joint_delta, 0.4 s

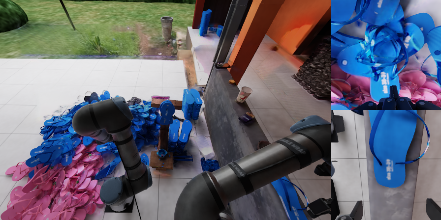R joints -160 -64 -97 -114 76 -70, -93 -566 638, -25 -1 -97, 2 -100 0, 88. L joints -65 -119 -130 -20 121 90, 404 445 177, -21 48 -85, -91 -41 -1, 0. Camera -112 -6 1205, 65 -1 -76, 1 -100 2

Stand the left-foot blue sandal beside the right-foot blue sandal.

L498443541512473543530
